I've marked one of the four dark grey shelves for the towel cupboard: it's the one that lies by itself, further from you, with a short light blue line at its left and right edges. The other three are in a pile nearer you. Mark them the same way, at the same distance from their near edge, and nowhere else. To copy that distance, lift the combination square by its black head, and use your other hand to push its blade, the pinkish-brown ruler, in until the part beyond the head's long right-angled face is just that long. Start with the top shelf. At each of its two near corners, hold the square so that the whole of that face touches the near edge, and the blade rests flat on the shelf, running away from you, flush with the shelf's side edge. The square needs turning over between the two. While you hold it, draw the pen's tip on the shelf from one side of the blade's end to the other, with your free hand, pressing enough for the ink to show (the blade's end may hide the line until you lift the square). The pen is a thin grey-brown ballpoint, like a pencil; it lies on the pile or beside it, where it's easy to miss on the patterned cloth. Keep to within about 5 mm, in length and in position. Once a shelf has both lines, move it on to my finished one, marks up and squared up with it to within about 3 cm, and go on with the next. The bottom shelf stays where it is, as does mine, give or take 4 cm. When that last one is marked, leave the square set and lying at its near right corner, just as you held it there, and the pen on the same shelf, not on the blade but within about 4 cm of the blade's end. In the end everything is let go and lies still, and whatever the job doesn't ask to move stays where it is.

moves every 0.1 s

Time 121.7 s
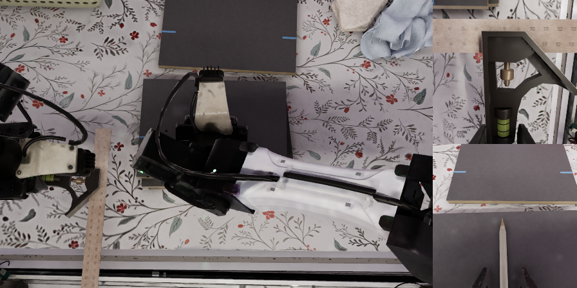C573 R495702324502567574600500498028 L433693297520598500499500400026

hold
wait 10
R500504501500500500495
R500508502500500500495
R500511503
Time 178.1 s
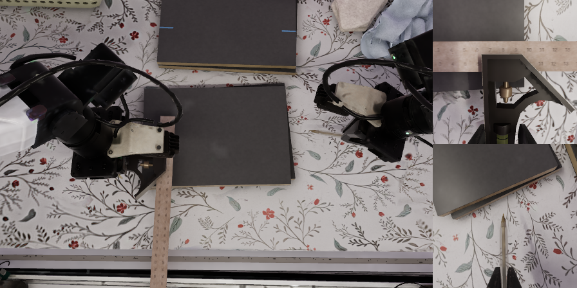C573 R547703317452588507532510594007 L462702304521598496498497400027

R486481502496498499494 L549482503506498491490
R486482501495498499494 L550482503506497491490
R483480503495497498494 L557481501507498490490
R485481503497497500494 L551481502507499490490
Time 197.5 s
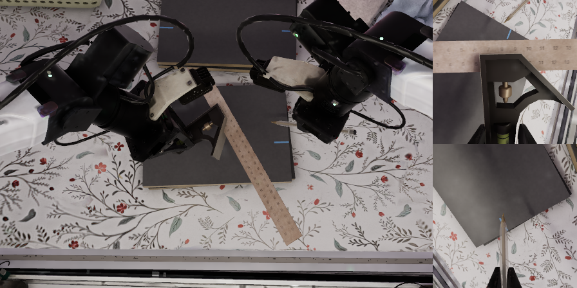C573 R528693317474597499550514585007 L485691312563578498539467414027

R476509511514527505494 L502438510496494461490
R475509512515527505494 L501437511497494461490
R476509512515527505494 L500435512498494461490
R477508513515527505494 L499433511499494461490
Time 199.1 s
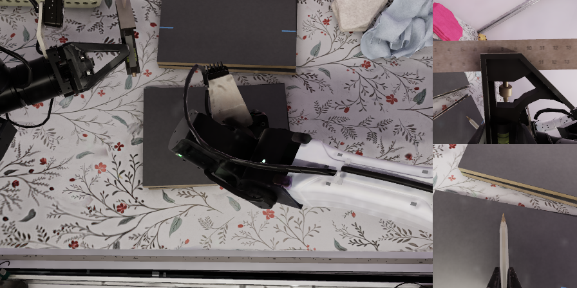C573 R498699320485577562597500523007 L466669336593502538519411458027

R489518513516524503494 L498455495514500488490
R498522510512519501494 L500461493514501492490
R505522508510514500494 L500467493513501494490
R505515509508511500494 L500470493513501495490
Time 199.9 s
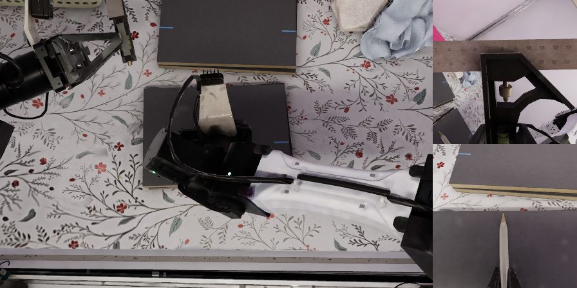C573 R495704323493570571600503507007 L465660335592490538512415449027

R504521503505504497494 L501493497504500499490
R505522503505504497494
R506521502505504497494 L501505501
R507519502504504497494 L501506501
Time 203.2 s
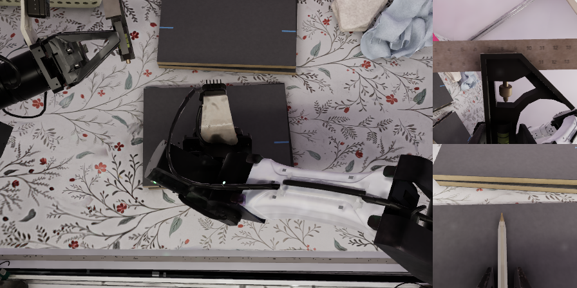C573 R497711323498567574600499504020 L465659335592489538512416447027

R498497501
R497486501 L504500499500501500490
R497475500 L508499497
R501463502500498505500 L510499497500502500490
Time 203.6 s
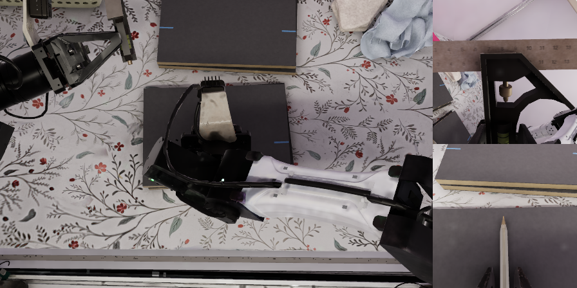C573 R496707323497567574600500504021 L466659335592489537511416448027

R505455504501497509500 L511498497
R510461504501493514538 L511498499
R513474503501490517538 L512497500501501500490
R512488503500487519523 L514496500
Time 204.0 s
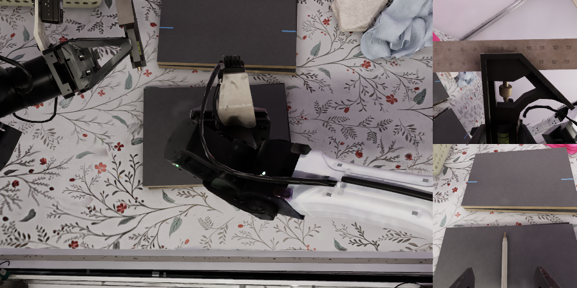C573 R500692324484565575599514509058 L469660333593490536510415448027

R505492503501485521500 L515494500502502500490
R499488503502484523500 L517492501503502500490
R496483503503484525500 L518490502503502499490
R495479503503483527500 L519489501503501499490
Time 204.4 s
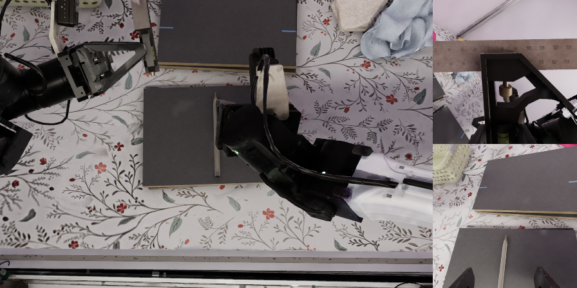C573 R505688325464560571592533519058 L474661332594491533509415449027

R495477502504483527500 L519490500503501499490
R496478501504482527500 L518490500503501499490
R496477500504482527500 L518489500504501499490
R496476499504482527500 L516489501503501499490
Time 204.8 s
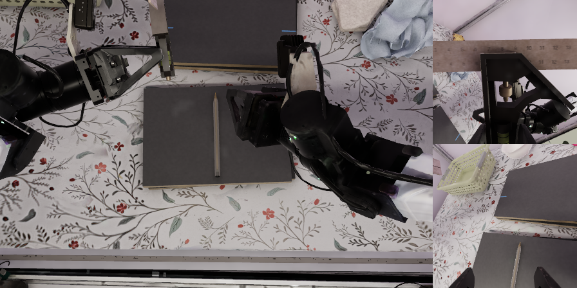C573 R508682326443548567579554529058 L480661330595491531509414449027

R497475498505482527500 L516489500503502499490
R497473496505481528500 L515489498503502499490
R498473495505481528500 L514489498504502499490
R499471495505481528500 L513489496504502499490
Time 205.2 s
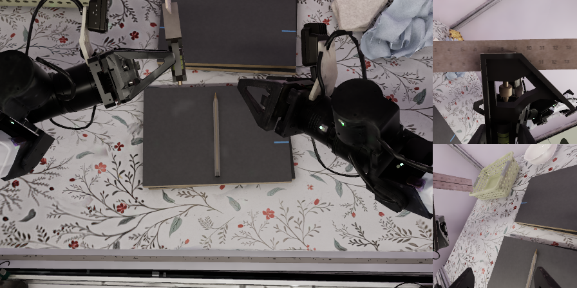C573 R510676328426532559561569538058 L484661329595491529508414449027

R500470494505481529500 L513488496504503499490
R500469491505481529500 L513488495504503498490
R501470490505480529500 L513488495504503498490
R497474487504480527500 L512489493503503498490
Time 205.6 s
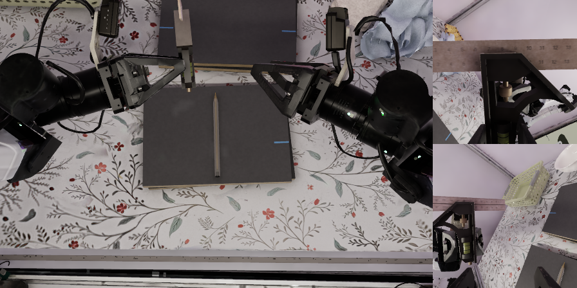C573 R513666329414509551536581546058 L487662326596492526506414449027

R494480485503480525500 L511487493504503498490
R484487479502480520500 L511486493504503498490
R479491475502481515500 L510486493504503498490
R481494477502485511500 L508486495504503498490
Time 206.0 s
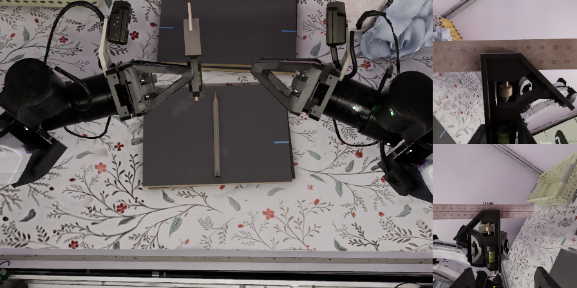C573 R510662327408493538514586550058 L489662324597492523505414449027

R481496479502488507500 L507486497504502498490
R481497482502491505500 L506486498504502498490
R481500486502492503500 L506486498504502498490
R483502490502494502500 L506486498504502498490
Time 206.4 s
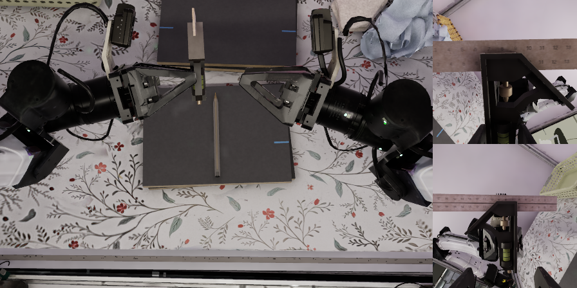C573 R505659322406489531507586551058 L490662322597492522504414449027

R485504492502495502500 L506486498504501498490
R486505492501495501500 L505486499504501498490
R486506492501495501500 L505486499504501498490
R486505493501496501500 L504485499504501498490
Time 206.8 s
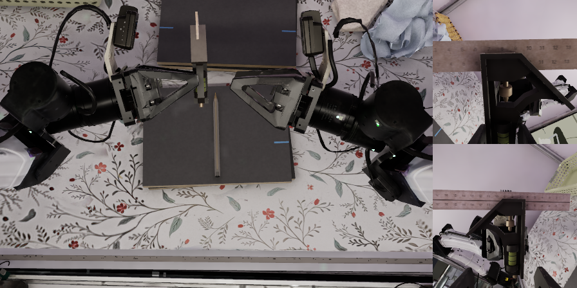C573 R502659320405488528505585552058 L491662322597492521504414449027

R489507495501496501500 L504485500504501497490
R491509497500497500500 L504485500504501497490
R494509498 L504485501504501497490
R494508498 L503485501504501497490
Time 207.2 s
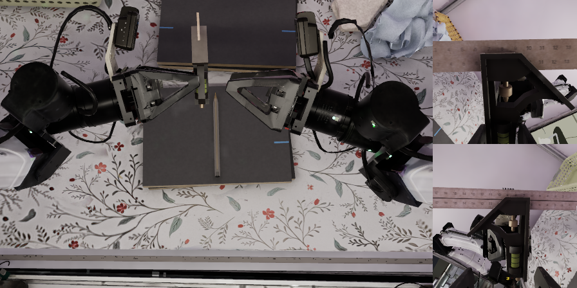C573 R501658320405488527504585552058 L491662321597492521504414449027

R494509498 L503485501504501497490
R495508498 L503486501504501498490
R495507498 L502491500503501498490
R497503498 L501495499
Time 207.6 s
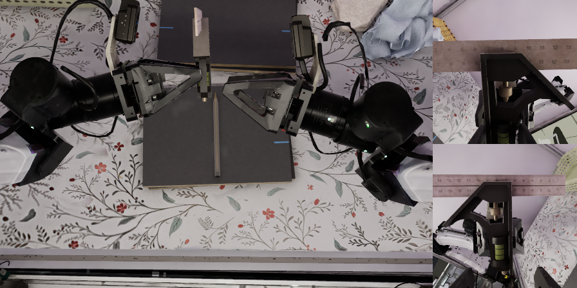C573 R500661320404490527505586551058 L492659322597490521502415447027

R499498497502499502500 L500498498
R500496498 L500499498
R500497499 L500499498
L500499498
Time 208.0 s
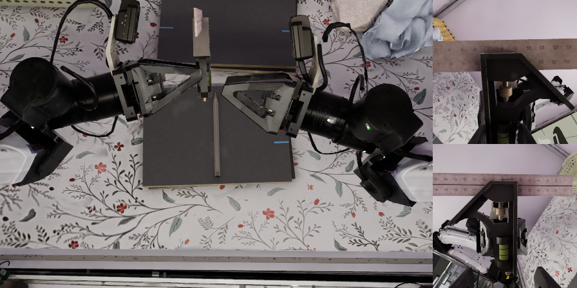C573 R500660319404487526503585553058 L492659322597489521502416447027

hold
R500502500
R500502500
R500502500
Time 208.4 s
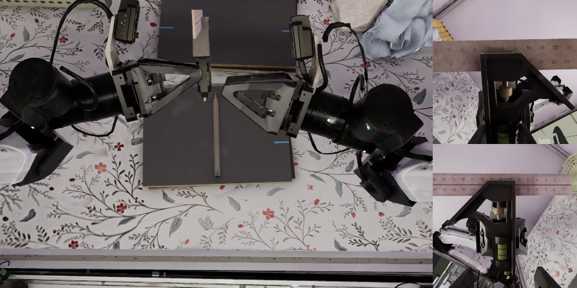C573 R500660319404487526503585553058 L492658322597488520501416446027

R500502500
R500502500
R500502500
R500502500
R500502500
R500502501
R500502501
R500502501
R500502501
R500502501
R498501497499499499500 L502501497
R496500494499497499500 L504501494500502501490
R496499494 L504501494
R495497492500497500500 L504501493
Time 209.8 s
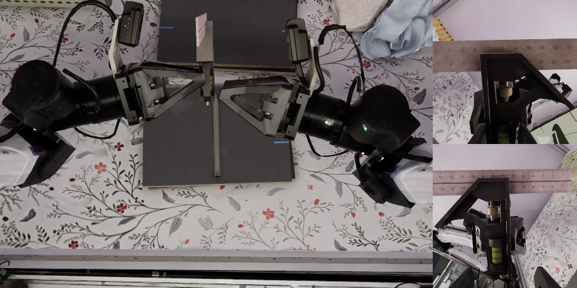C573 R499661318404489525503586552058 L493658320598488518500416445027

R495495492501497500500 L503501494499501501490
R494494492501496500500 L503501494499501501490
R494493492501496500500 L503502494499501501490
R495491492501496500500 L503502494499501501490
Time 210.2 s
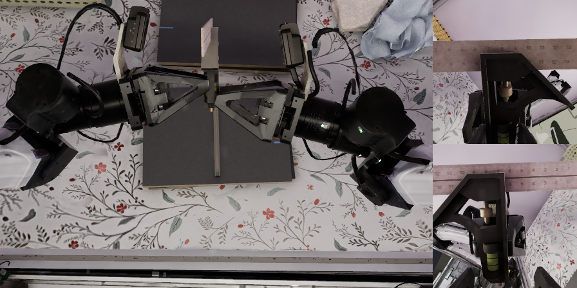C573 R498662316403490522503586551058 L495658318598488516499417445027

R495490491501496501500 L503501494
R496490492502497501500 L502501496
R498488495502498502500 L500502498
R499488497503499502500 L498502501
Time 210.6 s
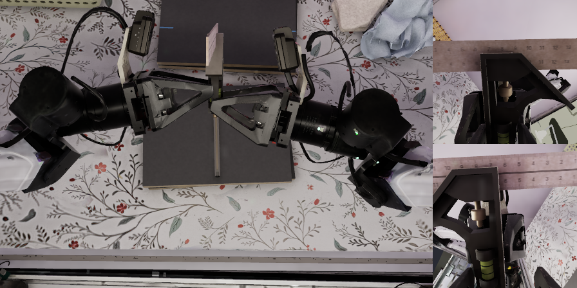C573 R496663315402492521503587550058 L496658317598488514498417445027

R500487498503499502500 L498502502
R500487498503499502500 L498502502
R500487498503499502500 L498502502
R501487497503499502500 L498502502
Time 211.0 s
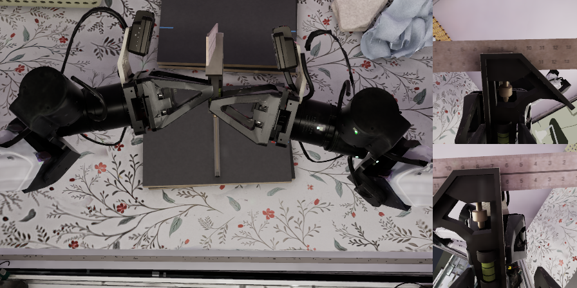C573 R496662315402492520503587550058 L496658317598489514498417445027

R501489497503499502500 L498502502
R501490498502499502500 L498501501
R501494499 L498500501
L498499500
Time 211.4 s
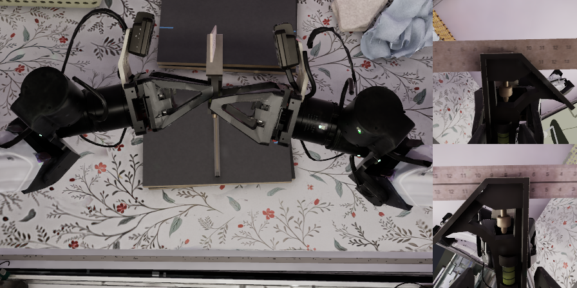C573 R496660314402490519501586551058 L496660317598490516500416446027

L499496500
L499495500
L499495500
L499497500
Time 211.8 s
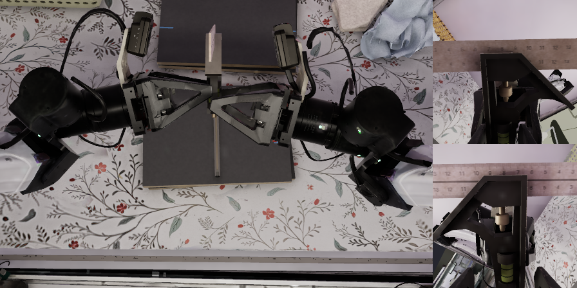C573 R496660314402490519501586551058 L495659317598490516500416446027

hold
hold
hold
R501500501500501500460
R501500500500501500460
